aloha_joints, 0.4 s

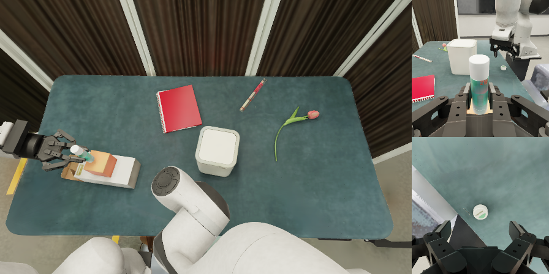R joints 18 -8 37 -161 3 137 -53, 182 -18 85, -15 -27 -95, 86 -51 1, 85. L joints 52 16 -4 -126 -37 78 110, 338 377 215, -6 -95 -31, -100 5 2, 23. Camera 137 -22 863, 39 2 -92, 4 -100 0
[0.906, 0.276, -0.076, -2.203, -0.652, 1.367, 1.912, 0.27, 0.310, -0.139, 0.650, -2.802, 0.060, 2.383, -0.929, 0.99]

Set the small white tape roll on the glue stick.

[0.898, 0.261, -0.079, -2.250, -0.653, 1.430, 1.948, 0.00, 0.311, -0.139, 0.646, -2.863, 0.047, 2.442, -0.994, 0.99]
